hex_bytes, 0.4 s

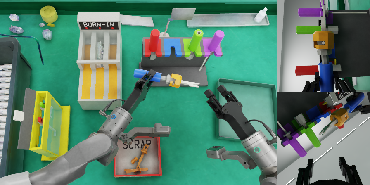R 221 590 243, -48 5 88, -79 -46 -40, 51. L 53 637 311, 55 4 83, 4 100 -8, 26. Camera 838, 2 93 38, 100 -2 0

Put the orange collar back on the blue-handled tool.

8008008008008008004877A078087D5B479DDC7FFF
